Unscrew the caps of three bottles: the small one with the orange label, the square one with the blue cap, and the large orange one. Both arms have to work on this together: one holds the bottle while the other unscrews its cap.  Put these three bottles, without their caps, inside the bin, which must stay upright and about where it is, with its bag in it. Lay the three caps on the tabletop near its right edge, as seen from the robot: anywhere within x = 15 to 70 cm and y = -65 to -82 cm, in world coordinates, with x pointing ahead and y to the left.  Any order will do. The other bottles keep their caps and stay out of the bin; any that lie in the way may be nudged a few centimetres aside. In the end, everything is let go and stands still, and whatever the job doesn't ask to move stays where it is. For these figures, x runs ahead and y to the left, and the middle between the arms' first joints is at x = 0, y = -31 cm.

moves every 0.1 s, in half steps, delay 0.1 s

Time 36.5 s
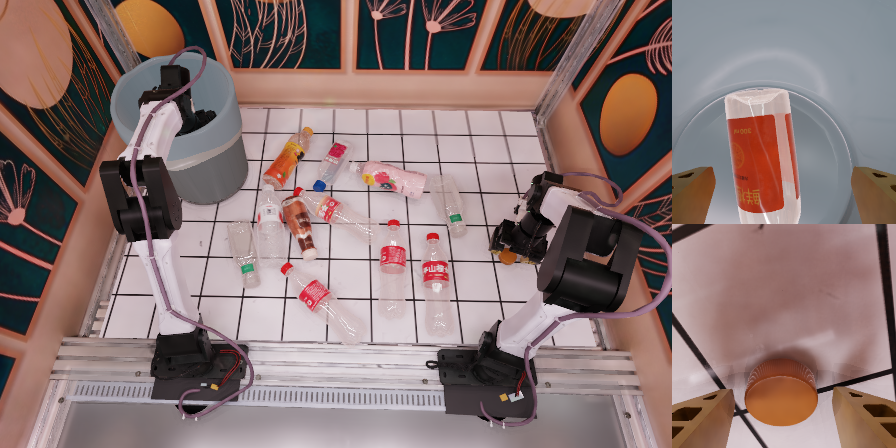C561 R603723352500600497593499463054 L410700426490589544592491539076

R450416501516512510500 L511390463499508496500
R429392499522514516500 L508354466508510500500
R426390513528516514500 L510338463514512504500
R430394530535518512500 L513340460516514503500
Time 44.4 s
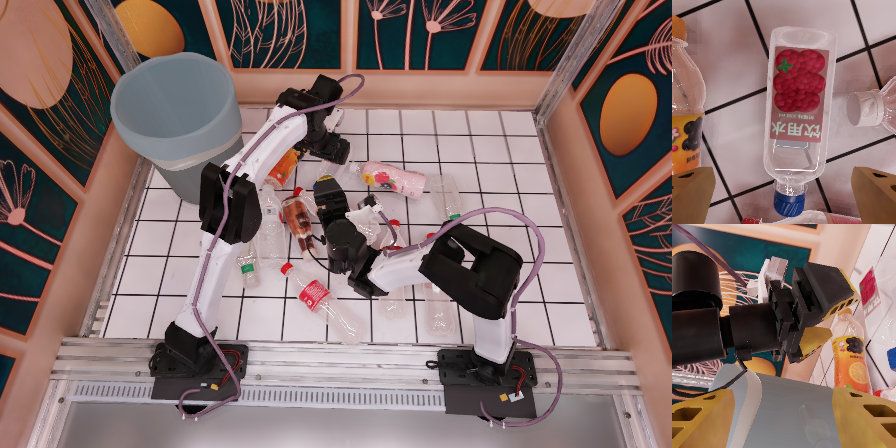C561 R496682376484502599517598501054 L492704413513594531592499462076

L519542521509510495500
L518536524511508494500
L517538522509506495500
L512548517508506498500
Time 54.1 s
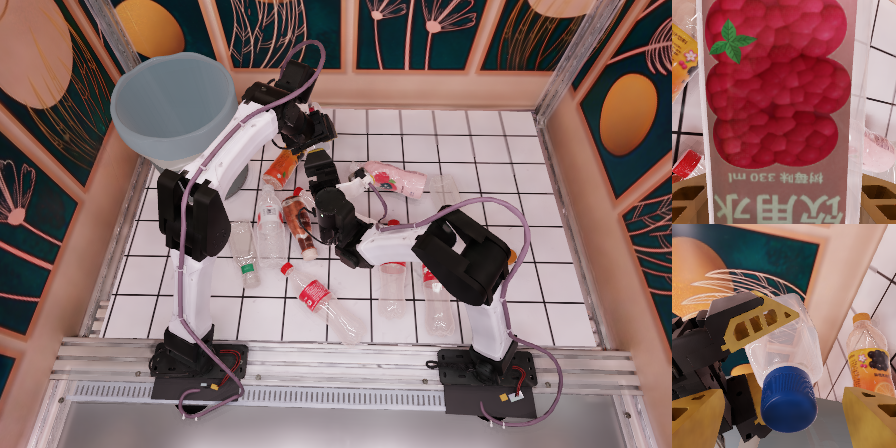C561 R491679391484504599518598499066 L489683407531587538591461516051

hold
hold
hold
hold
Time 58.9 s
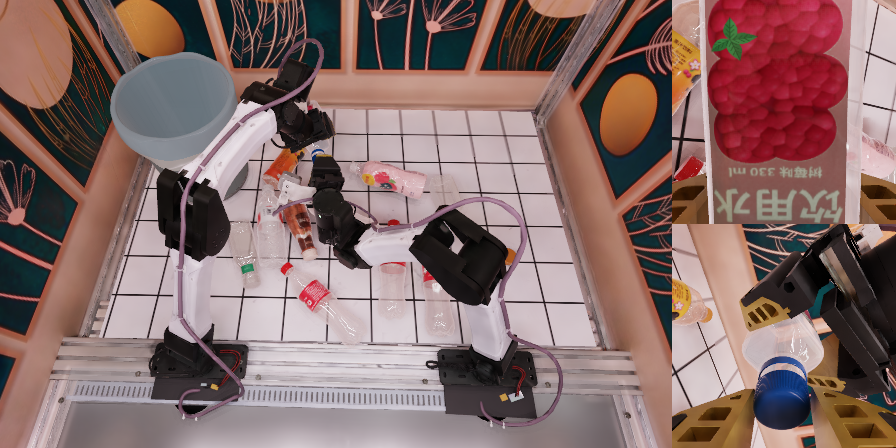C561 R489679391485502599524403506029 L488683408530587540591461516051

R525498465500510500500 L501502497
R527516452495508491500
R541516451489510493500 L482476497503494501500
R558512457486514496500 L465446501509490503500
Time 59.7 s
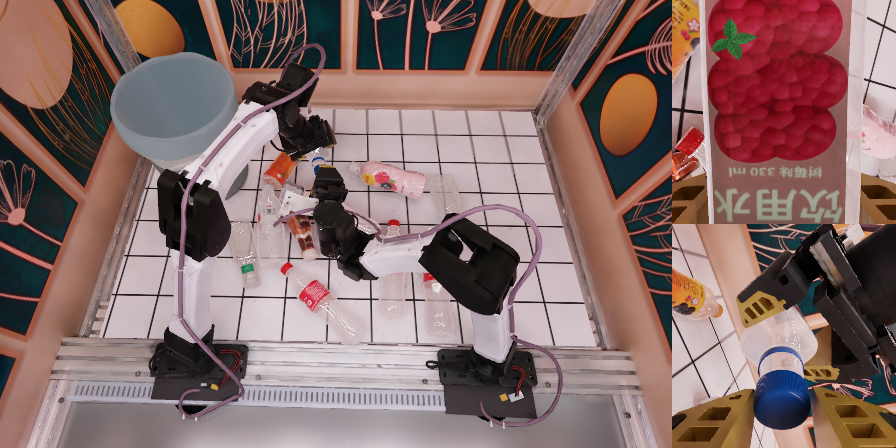C561 R492679383487505599528404509030 L488684402530590531591463519051

R576518480484520495500 L441364527535484497500
R565532480481514493500 L449358531540484494500
R559542475477510493500 L447358531542482493500
R562544472475508493500 L437354534544480493500
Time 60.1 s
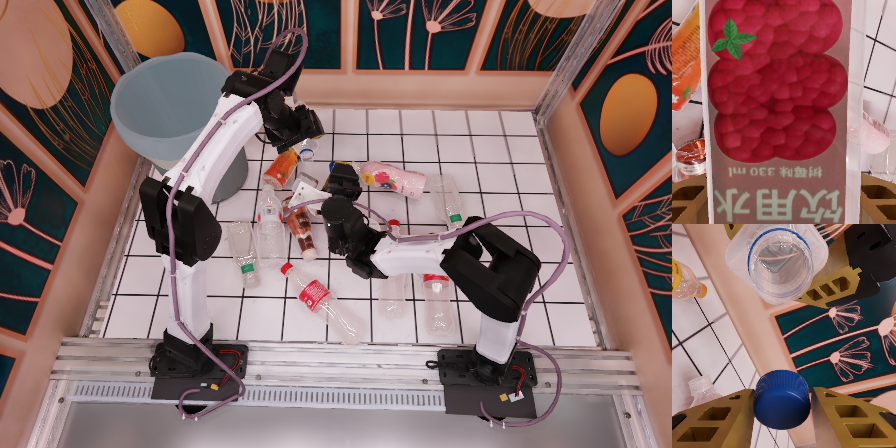C561 R500677383495509600536407510030 L481673400529589535590462522051

R555536474479508494500 L445366538542480495500
R555536476479506494500 L442360535544480494500
R557544476475506495500 L436358530544478494500
R562548476474506496500 L429356528544476493500
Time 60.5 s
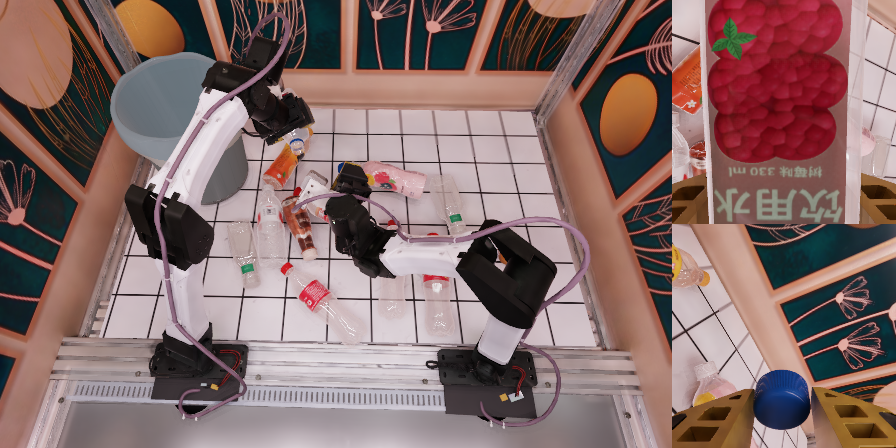C561 R505677382498514599541410513030 L476664400529587541588459523051

R549542476477502495500 L438370530542478493500
R550546474475502495500 L433368527544476494500
R554552472470502499500 L426366525544474494500
R554554472470500497500 L429372527542476495500
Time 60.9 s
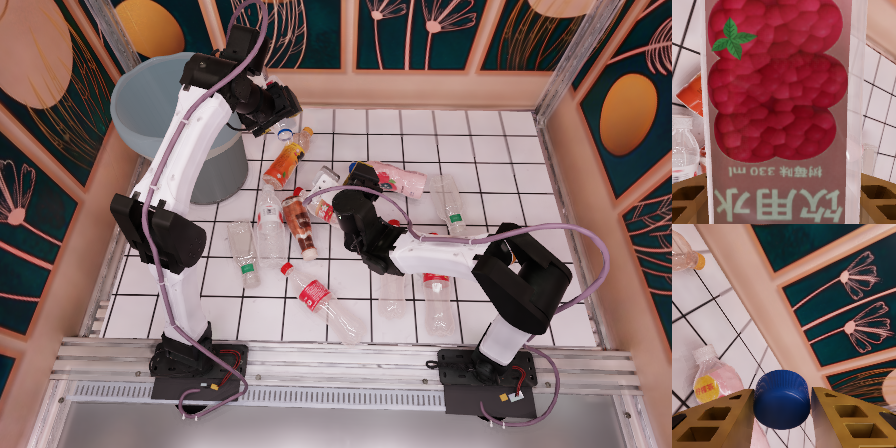C561 R510677382501518598546412516030 L471657400528584546586457526051

R563552474468504499500 L417364528544472494500
R571556472465506503500 L412362526547470496500
R560558471470504497500 L428378525543474497500
R566560469468506499500 L421376523545472496500
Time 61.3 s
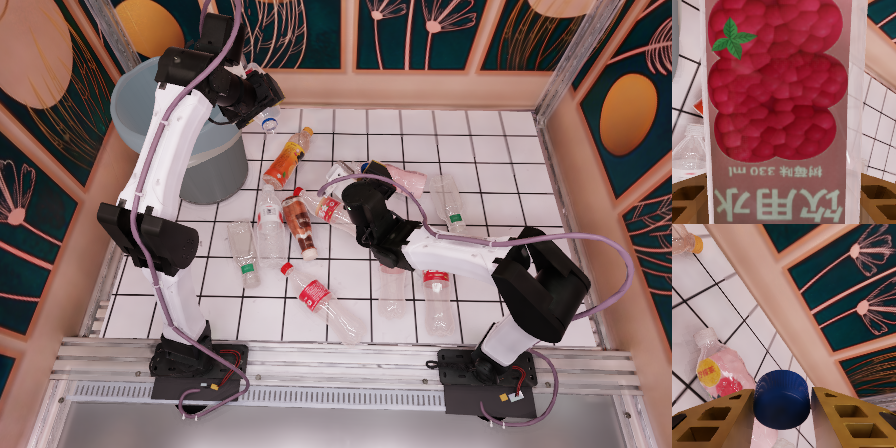C561 R518677383504526596553418520030 L463649401526581553583454530051

R570562468465508501500 L415374523545472496500
R582564468461512504500 L399372525546468498500
R567556466466508500500 L415382524544472499500
R565554465467508502500 L416382520544472501500
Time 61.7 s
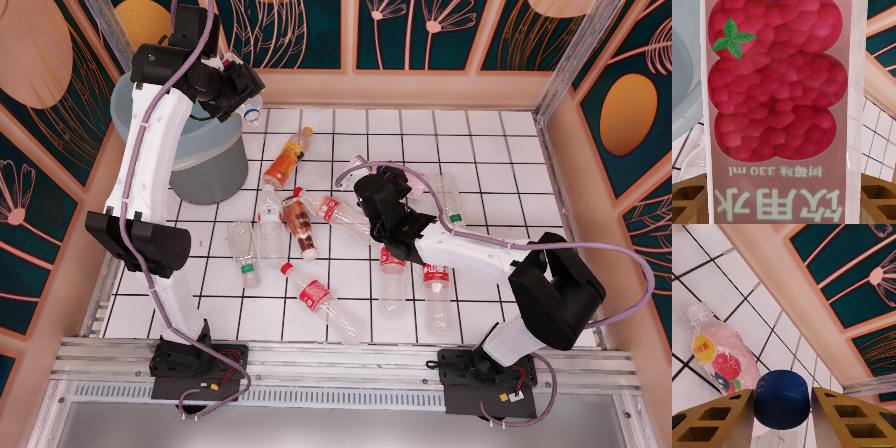C561 R528680384509536593561424523030 L452642402521577560579451536051

R566556463464510505500 L411386517542470501500
R579554465461514508500 L393384521544464501500
R565544465468510504500 L407388519542468501500
R559540462468510506500 L407392517541468504500
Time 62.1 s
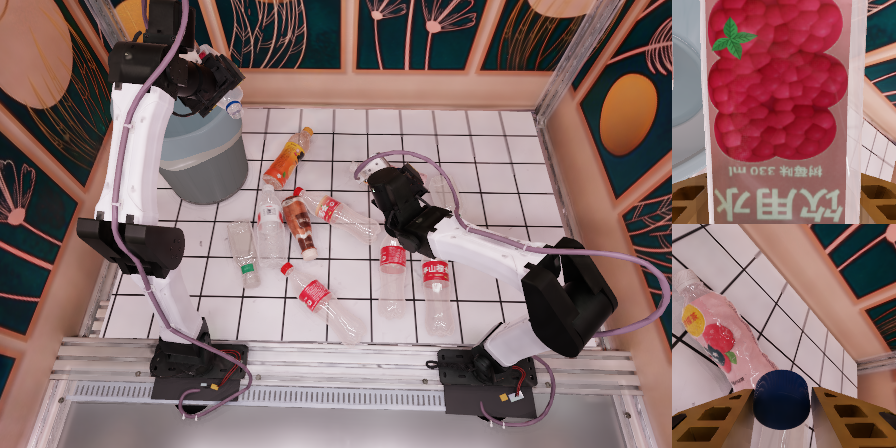C561 R536684383513545588567430526030 L444640403517576563576449541051

R558536463468510510500 L407394517541468504500
R570536463462514514500 L393402519539464504500
R579530465463518516500 L383412520535462504500
R574532462461518516500 L389422520531464505500
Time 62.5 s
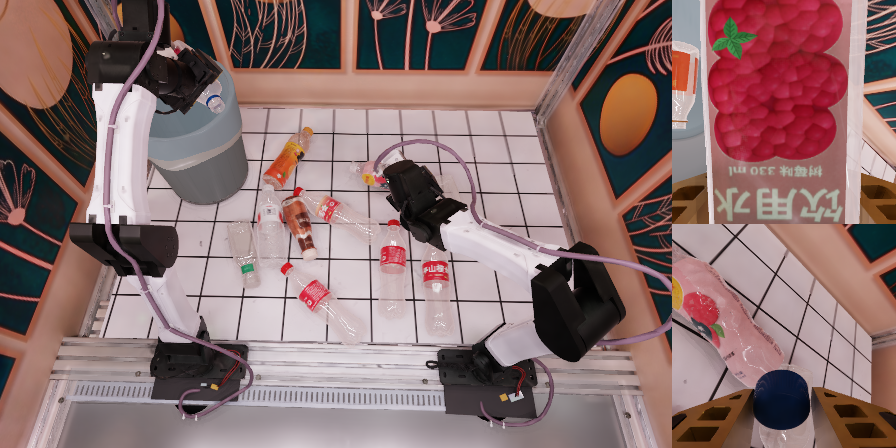C561 R545686383517555582574438526030 L434638404511574566571448547051

R570536457459516517500 L398432522529468506500
R567538454457516518500 L412458528521472506500
R569538451457516518500 L420480531514474504500
R565536448457516518500 L428502539508476504500
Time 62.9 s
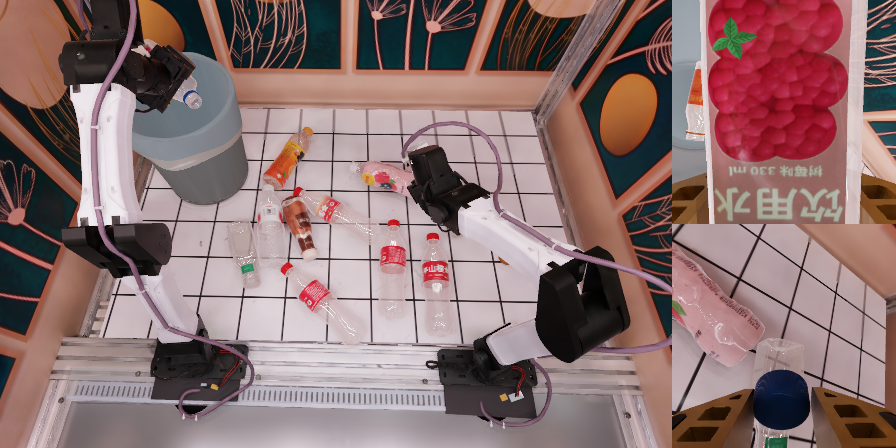C561 R556688384520566572584450522030 L423636404504574567565447554051

R564536449457516518500 L433520546501478504500
R561538447456516520500 L442530548499480504500
R559544446454516521500 L445534546497480505500
R554552445452516521500 L449534543497482505500
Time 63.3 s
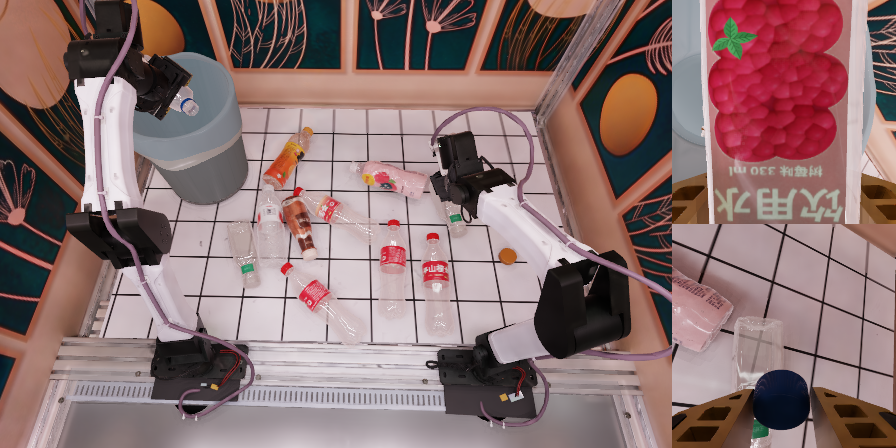C561 R570687384521576562592463514030 L418648407503582557561453564051

R551562442448516522500 L451538543495482506500
R548566441446516523500 L451542543496482508500
R546566439447516525500 L452542540497482509500
R542566441450516526500 L453544536495484512500
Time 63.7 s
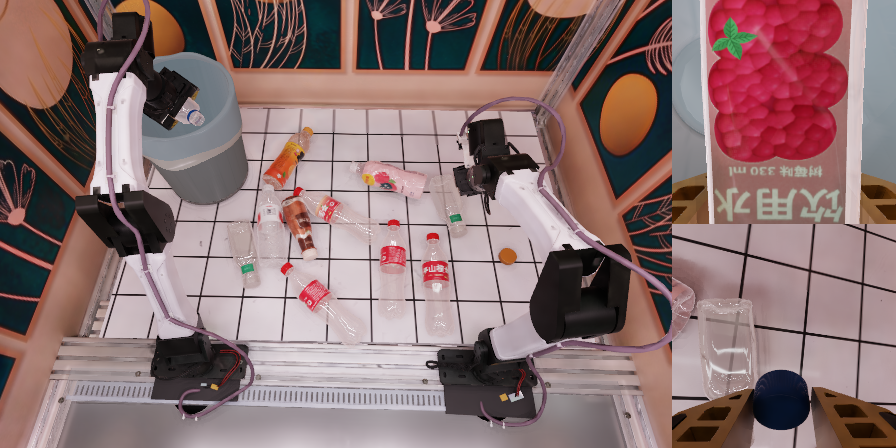C561 R580690385520584550596473507030 L417659409503588547558460571051

R535568439450516526500 L453552531492484513500
R531572438450516526500 L455564529488484514500
R527574439450516528500 L456570526486486515500
R523578438450518528500 L459570521486486515500
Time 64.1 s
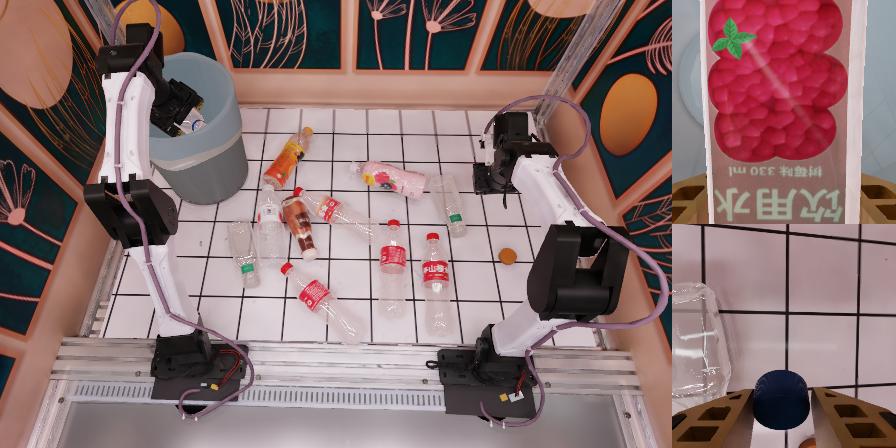C561 R591697384515592535599485497030 L416671410502594535556470577051

R518578438450518528500 L459572517484488516500
R510580438450518526500 L459574515482488516500
R506578437451516526500 L459578515482490516500
R504580438453516525500 L459578515484490516500
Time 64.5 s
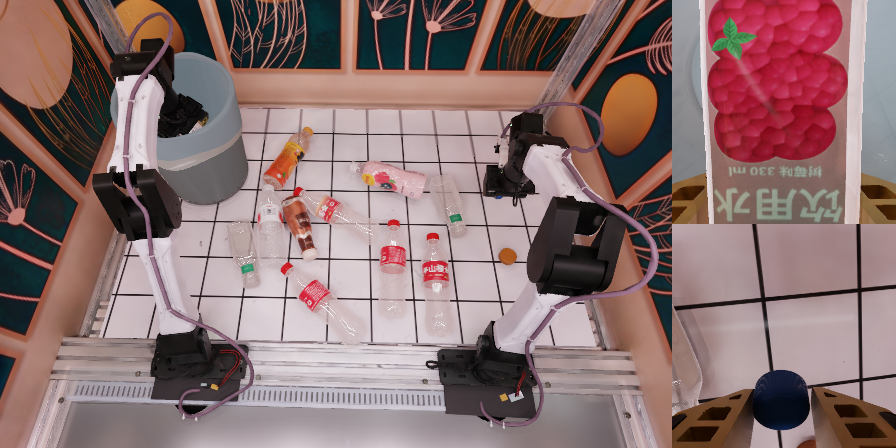C561 R598706385510597522599493486030 L415684409501598521555482581051

R503576436455516525500 L461572516486492515500
R493558437460510521500 L461550516492492515500
R487550439464508520500 L462544518495492516500
R484544442466506517500 L462536518498494515500
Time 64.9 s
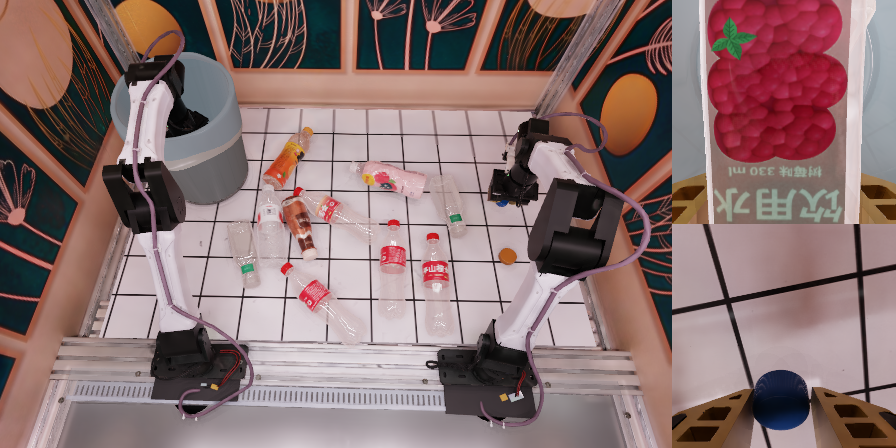C561 R603714385507599514598496479030 L414694408500599511555491583051

R485544444467506517500 L462532520498494515500
R485544440467506517500 L462532520498494515500
R482540436467504515500 L463532522500494515500
R481532441469504514500 L464522526504494513500
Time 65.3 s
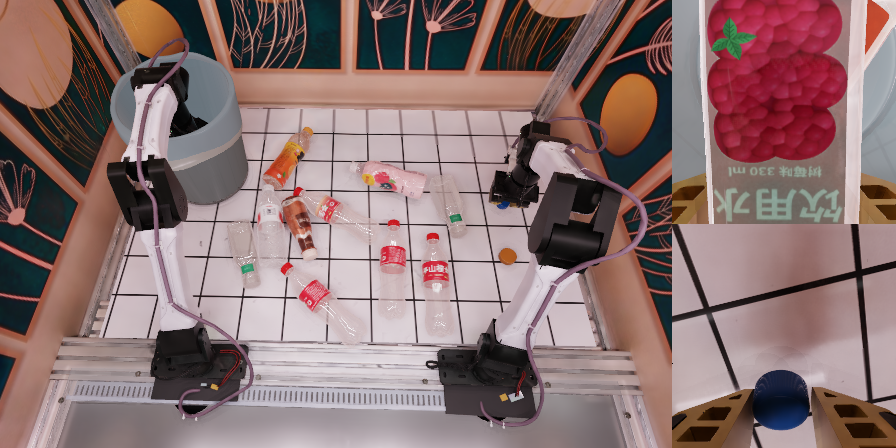C561 R605718385505599511597498475030 L414701407500600504555497583051

R483530445470502511500 L465512528509494514500
R484532442470502511500 L463512530509496514500
R485534438470502511500 L464518532508496512500
R485532438469502510500 L465520534508496512500
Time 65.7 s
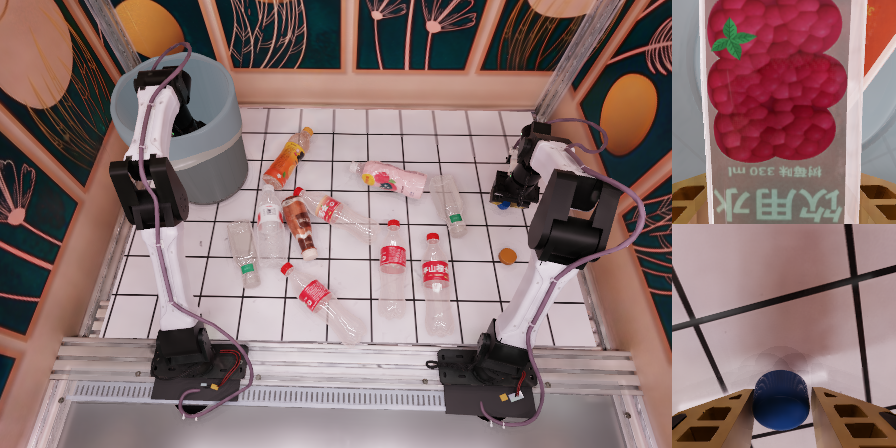C561 R606720386505599510596498473030 L414702407500600503555498583051

R481528439471502509500 L467514534511496513500
R480522441474500510500 L467502534512496513500
R478520442474498510500 L467494534515496514500
R478520442474498510500 L465494534515496514500
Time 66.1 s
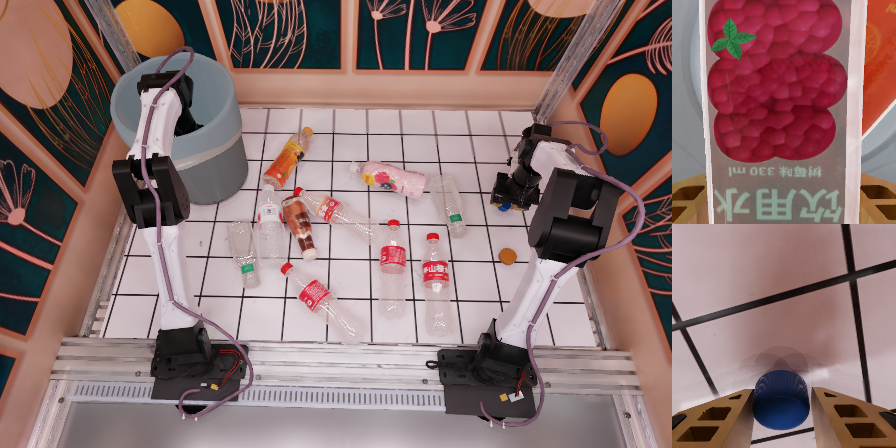C561 R607721386505600509596498471030 L414705407501600500555500584051

R478520442474498510500 L467494534515496514500
R478520442474498510500 L465494534515496514500
R478518442474498510500 L471494534514496512500
R479516446476498510500 L476494531513496508500
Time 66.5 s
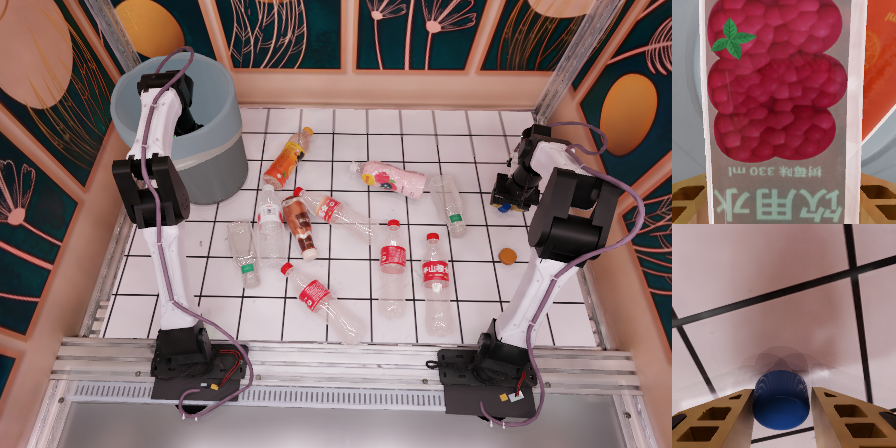C561 R607722384504600506596498471030 L412705408498600502555500584051

R481512453480498508500 L482496522510496505500
R484510463485498507500 L487500512505498503500
R487508473489498504500 L491502505
R492506480492498502500 L496502501
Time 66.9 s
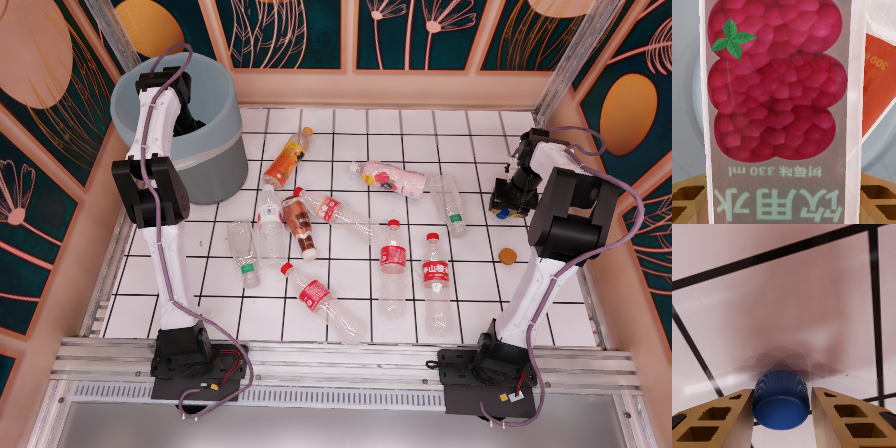C561 R605723380501600499596498472030 L410704411495600506554498584051

R495502491
hold
hold
hold
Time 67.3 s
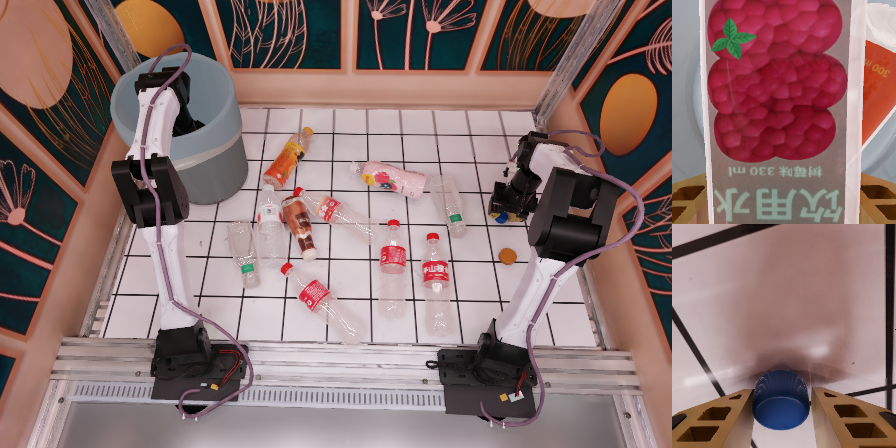C561 R604723378501600497596498472030 L410704411495600506554498584051

hold
R501498502502500499522 L502498499500500500532
R501498502502500499522 L502498499500500500532
R501498504502500499514 L502500499500500500518
R502496506
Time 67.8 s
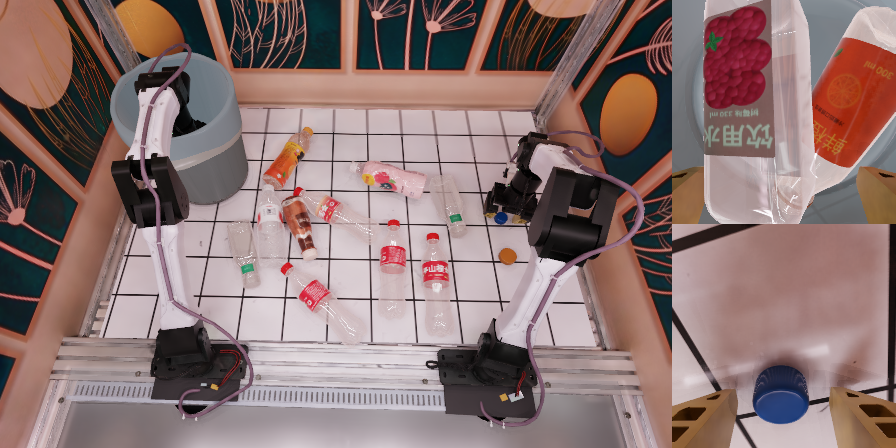C561 R604724378500600496596498472051 L410704411495600506554498584082

R502496506
R502496506
R482476497501500510500 L505464509511506501500
R465454490502502518500 L510428520524512503500
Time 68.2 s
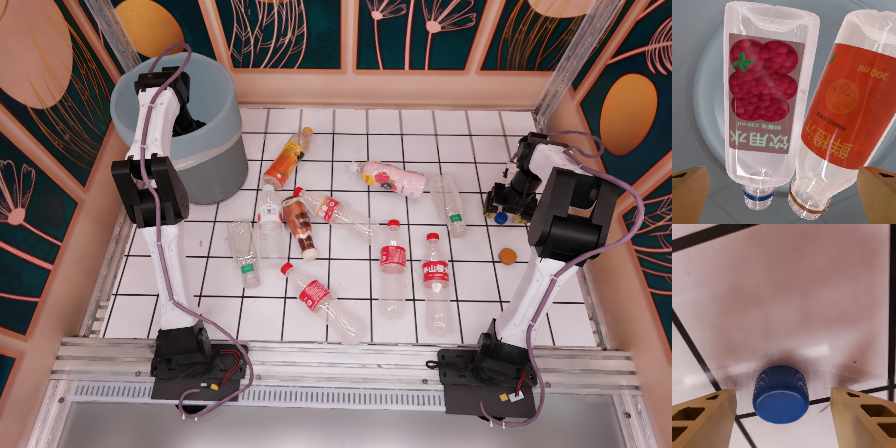C561 R604724378500600496596499472052 L410704411495600506554498584082

R455428491505502523500 L513388529537518505500
R453402496510502524500 L518346536550524507500
R468406506514504517500 L515356529544522507500
R466398513517504515500 L521340527549524508500
